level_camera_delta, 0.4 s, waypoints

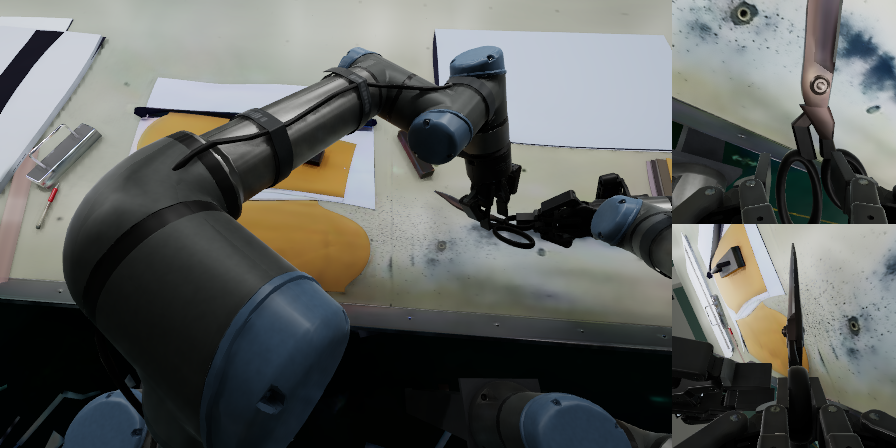R 380 603 292, -88 44 19, 34 85 -39, 16. L 319 595 296, 36 84 -41, 80 -5 60, 43. Camera 759, 0 90 43, 100 0 0

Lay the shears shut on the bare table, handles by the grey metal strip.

R500500500500500500485 L506480464501498502477
